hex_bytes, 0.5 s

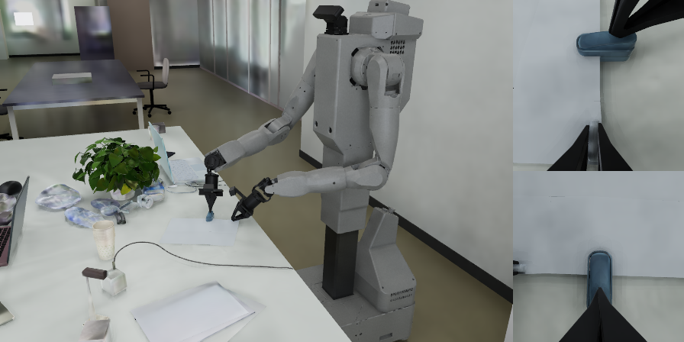R -201 840 1804, -3 88 -48, -100 -1 4, 0. L -97 861 1768, -70 71 7, 9 0 100, 9. Base. Camera 884, 0 34 94, 100 0 0

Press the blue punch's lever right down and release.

8B981178781D7F5836FFF800800800800800800FFF800800800
